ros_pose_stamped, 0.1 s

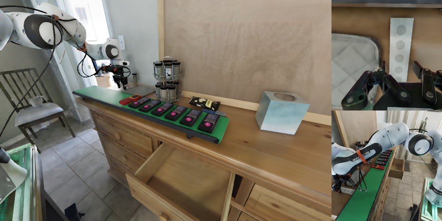R 667 369 19, 0 0 -100, -25 97 0, 62. Camera 250 -611 335, 59 66 -47, 73 -68 -4
pose: {position: {x: 0.6672, y: 0.3695, z: 0.0194}, orientation: {x: 0.124, y: -0.992, z: 0.000, w: 0.001}}
gripper: {position: 0.0616}

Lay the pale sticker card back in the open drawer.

pose: {position: {x: 0.6685, y: 0.3709, z: 0.0111}, orientation: {x: 0.122, y: -0.993, z: -0.001, w: 0.001}}
gripper: {position: 0.0615}
